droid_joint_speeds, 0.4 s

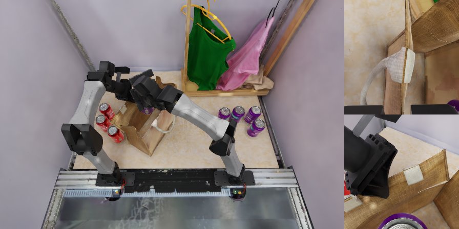R joints 60 118 134 -57 20 19, 294 121 285, 65 45 -62, 55 -84 -3, 62. L joints -3 98 99 -67 30 10, 346 207 212, 31 -52 -79, -41 -83 39, 3. Camera -159 -17 942, 50 3 -86, 0 -100 -3

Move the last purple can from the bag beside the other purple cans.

[0.00, 0.01, 0.02, -0.02, 0.00, 0.00, 0.38, 0.00, 0.00, 0.00, 0.00, 0.00, 0.00, 1.00]
